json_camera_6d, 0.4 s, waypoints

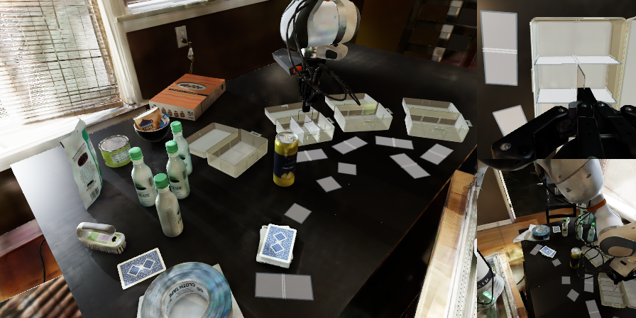R 214 -160 938, 3 80 60, -25 -58 78, 1. Camera 546, -3 -80 -60
{"arm": {"position": [0.214, -0.160, 0.938], "rotation": [-0.967, 0.173, -0.187, -0.253, -0.578, 0.776], "gripper": 0.001}}

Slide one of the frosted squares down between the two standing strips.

{"arm": {"position": [0.215, -0.153, 0.943], "rotation": [-0.969, 0.177, -0.174, -0.246, -0.578, 0.778], "gripper": 0.000}}
